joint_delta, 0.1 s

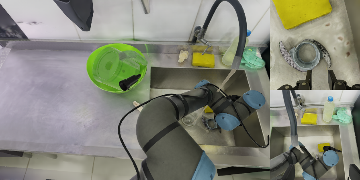R joints -73 -53 -111 -78 84 16, 368 -367 680, 49 2 -87, -1 -100 -3, 88. L joints -141 -159 -54 -58 90 -37, 408 -418 91, 0 0 -100, -26 -97 0, 29. Camera 90 -1 1017, 48 7 -87, 7 -100 -4

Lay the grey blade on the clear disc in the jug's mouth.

L507469541490500485501
